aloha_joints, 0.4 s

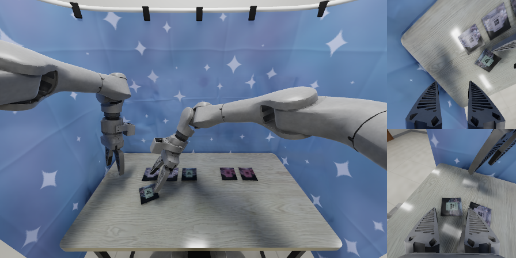R joints 17 -7 -110 -64 51 -14 55, 321 198 72, -22 51 -83, 92 40 0, 96. L joints -38 35 131 -67 -54 76 -59, 361 384 113, -20 14 -97, -57 -82 0, 95. Base. Camera -120 23 597, 87 -1 -50, -1 -100 0
[-0.658, 0.611, 2.286, -1.172, -0.936, 1.321, -1.035, 0.79, 0.305, -0.121, -1.919, -1.117, 0.889, -0.243, 0.952, 0.80, 0.000, 0.000, 0.000]

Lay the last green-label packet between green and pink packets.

[-0.658, 0.611, 2.286, -1.172, -0.936, 1.321, -1.035, 0.81, 0.283, -0.086, -1.918, -1.072, 0.883, -0.221, 0.968, 0.81, 0.000, 0.000, 0.000]
